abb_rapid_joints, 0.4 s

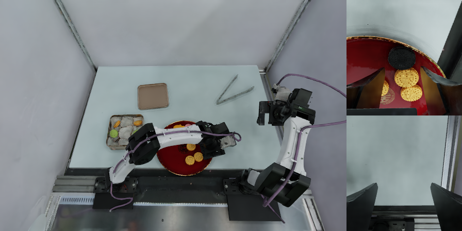R joints -28 69 67 -57 -15 -23, 254 -399 201, 56 0 -83, 1 -100 0, 85. L joints -70 127 102 -47 5 9, 159 -135 46, 4 -32 -95, -98 -19 2, 58. Camera -169 6 959, 51 3 -86, 2 -100 -2
T_ROB_R: MoveAbsJ [-27.6,68.9,67.1,-57.2,-15.3,-23.0], vmax, fine, tool0;
T_ROB_R: g_MoveTo 85.0;
T_ROB_L: MoveAbsJ [-69.9,127.2,101.9,-46.9,4.6,9.1], vmax, fine, tool0;
T_ROB_L: g_MoveTo 57.7;

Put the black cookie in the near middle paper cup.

T_ROB_L: MoveAbsJ [-70.3,128.1,99.7,-42.0,2.8,7.9], vmax, fine, tool0;
T_ROB_L: g_MoveTo 57.1;
